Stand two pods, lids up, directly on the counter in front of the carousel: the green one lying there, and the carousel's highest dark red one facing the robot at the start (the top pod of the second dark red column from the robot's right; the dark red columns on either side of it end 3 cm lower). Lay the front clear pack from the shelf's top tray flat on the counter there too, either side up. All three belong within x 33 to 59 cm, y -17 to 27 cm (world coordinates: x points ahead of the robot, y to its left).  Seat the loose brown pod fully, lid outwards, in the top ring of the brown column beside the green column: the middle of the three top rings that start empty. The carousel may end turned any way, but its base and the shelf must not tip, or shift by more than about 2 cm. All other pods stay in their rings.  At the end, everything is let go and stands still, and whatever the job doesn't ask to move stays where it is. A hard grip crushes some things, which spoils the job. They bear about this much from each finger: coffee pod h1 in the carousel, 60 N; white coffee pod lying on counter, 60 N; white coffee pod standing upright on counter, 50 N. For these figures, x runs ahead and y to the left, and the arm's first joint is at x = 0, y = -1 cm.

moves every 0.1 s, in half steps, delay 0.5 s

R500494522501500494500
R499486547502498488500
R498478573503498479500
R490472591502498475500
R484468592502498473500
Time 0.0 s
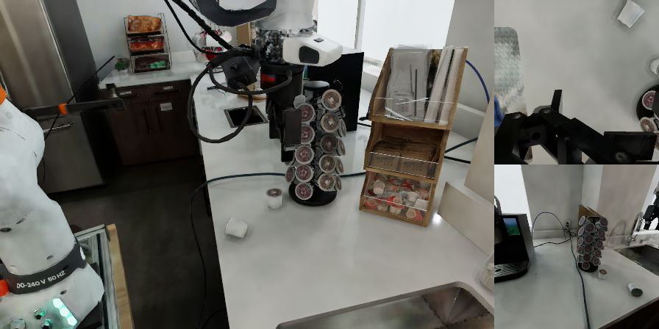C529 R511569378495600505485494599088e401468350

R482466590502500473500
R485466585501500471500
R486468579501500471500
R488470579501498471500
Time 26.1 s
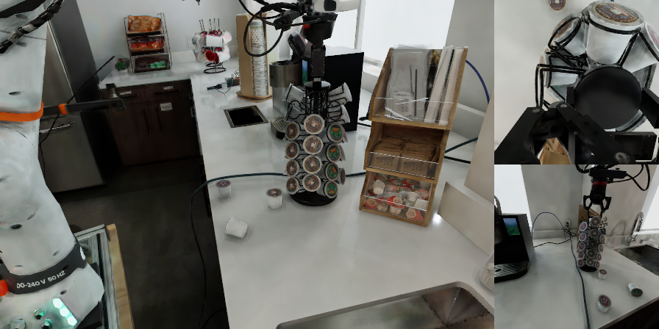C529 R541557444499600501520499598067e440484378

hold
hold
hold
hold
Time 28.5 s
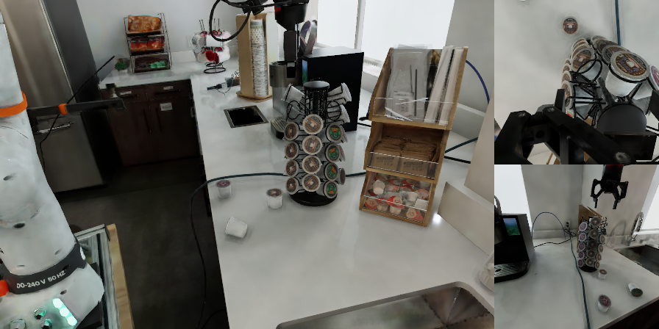C529 R522547437501600502517498598084e422473368

R434566458494484487500
R450582466494484487500
R465588471494484487500
R478592477494484489500
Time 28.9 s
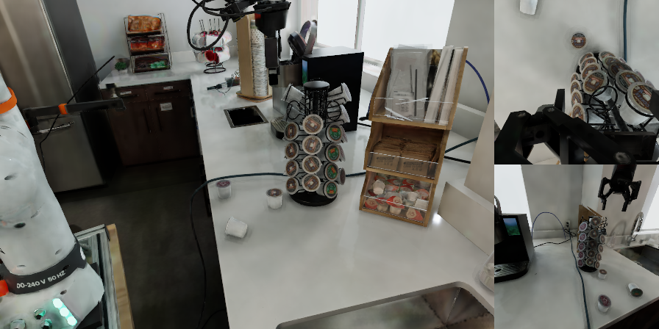C529 R512550433502600503515497599084e413469362

R487566482494486491500
R494566487494486491500
R501570492496486490500
R503584495496486488500
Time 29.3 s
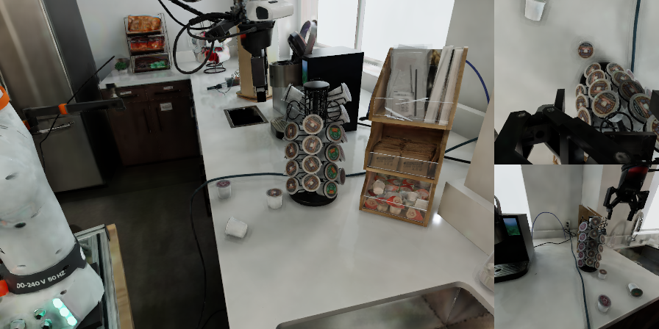C529 R505561430505600502510497599084e407468359

R503568495494488491500
R503574495495488493500
R504576497495486493500
R506586499494484491500
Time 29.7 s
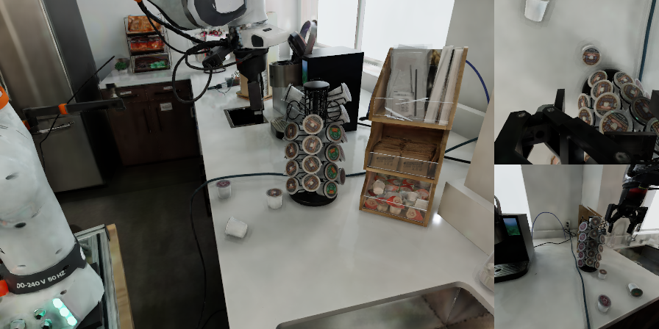C529 R504572429508600503506497600084e408468359

R504568497495486493500
R504572497495486493500
R506576499495486493500
R506580499495486493500
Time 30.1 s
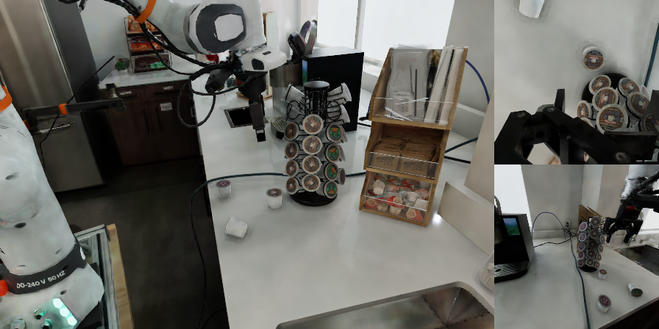C529 R504584429510599503503497600084e411469362

R504568497495488493500
R506562497497490494500
R506552497497492494500
R508544497497494494500
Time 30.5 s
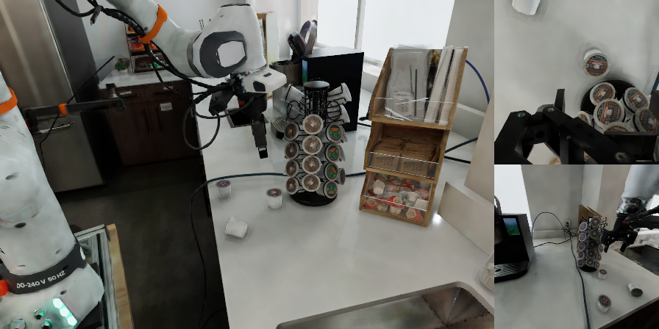C529 R505596429513599503499498600084e416471365

R505538495497494494500
R506532497497494494500
R503526495497494494500
R503522495497496494500
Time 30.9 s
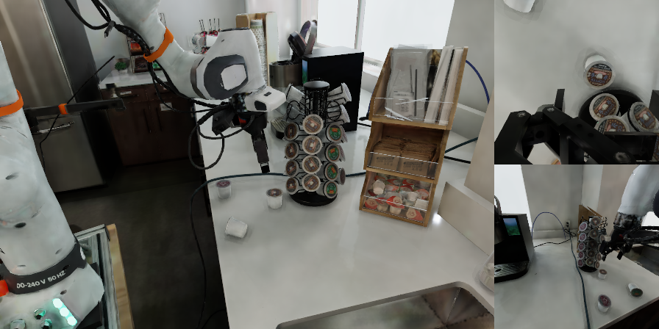C529 R505605429514599502495498600084e421472369

R501520496497496496500
R502518498
R500518498499496496500
R502512498499496496500
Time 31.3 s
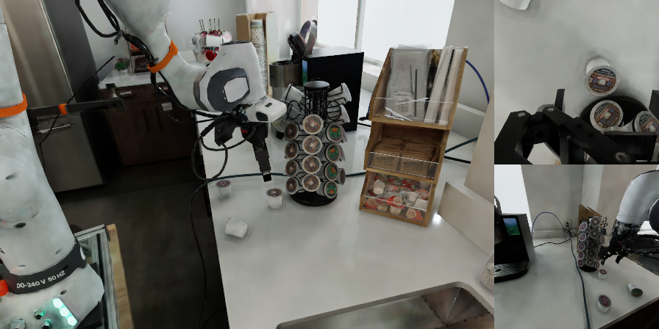C529 R506612429515599502492499600084e425474371

R500508498497496496500
R500502498
hold
hold
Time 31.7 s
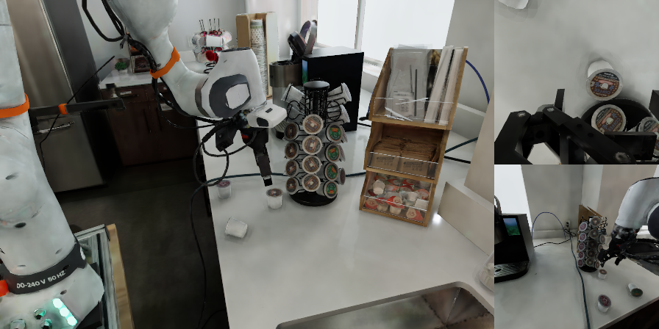C529 R506614429515599502492499600084e427475373

hold
hold
hold
hold
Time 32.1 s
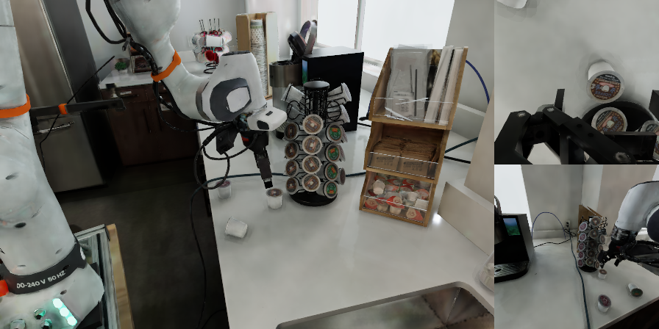C529 R506616429516599502491499600084e428476373

hold
hold
R507518505
R516536512
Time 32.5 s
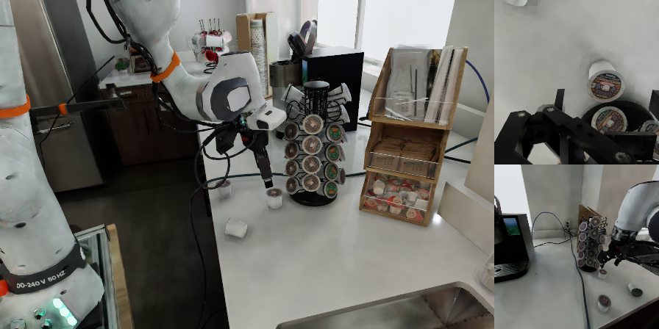C529 R506616429517599502490500600084e428476373

R523554515
R529566518
R529562516
R529554514
R526542510
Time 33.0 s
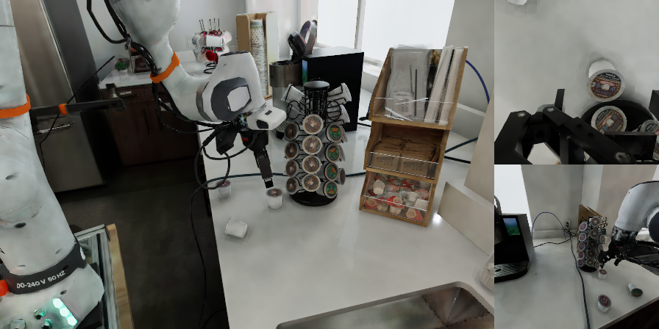C529 R506617429517598502490500599084e429477374

R523530506
R519522505
R517516503
R515512504
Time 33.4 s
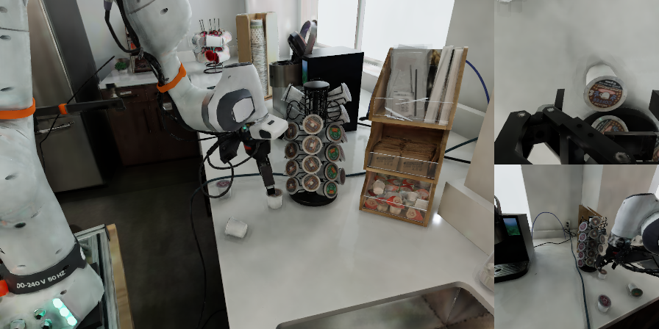C529 R508624431517599502490500599084e434480377

R512510502
R512508502
R511508502
R511506502500500498460
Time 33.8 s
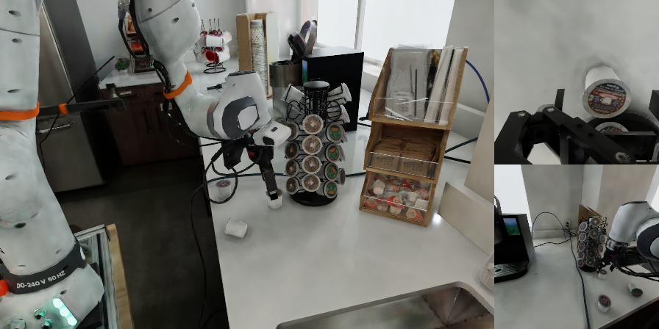C529 R509628432517599502490500599084e436482379

R509506503500500498460
R505506503500500500460
R501504504500500500460
R499500504500500500463
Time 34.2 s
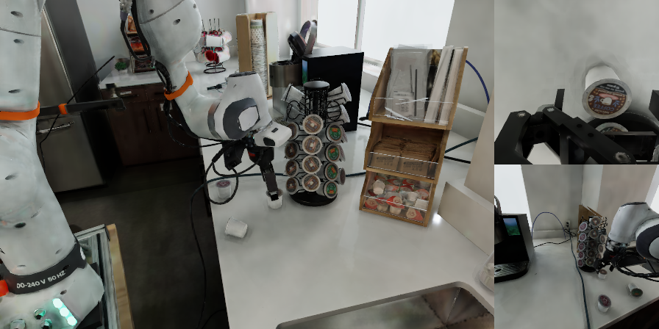C529 R510628432517599502490500599084e437483379

R498498502500500500473
R498498500500500500477
R498500498500500500477
R500500498500500500477
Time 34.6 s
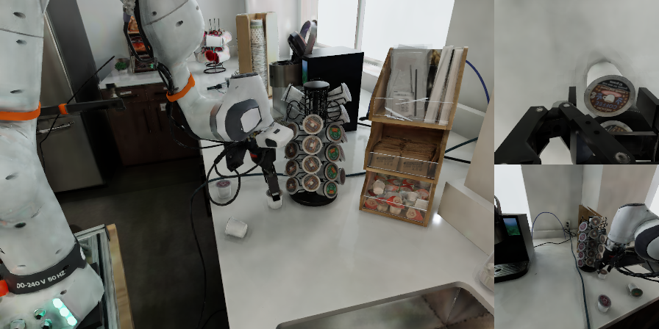C529 R511629432517598502490500600054e438483380

hold
hold
hold
hold
